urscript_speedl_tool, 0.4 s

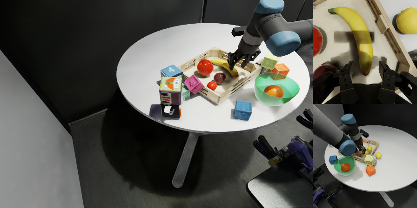R 333 496 689, -5 97 25, 99 1 16, 49. Camera 561, -7 72 69, 100 10 0

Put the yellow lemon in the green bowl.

speedl(in_tool([0.047, 0.035, -0.047, -0.01, -0.15, 0.31]), a=5)
rq_move(40)
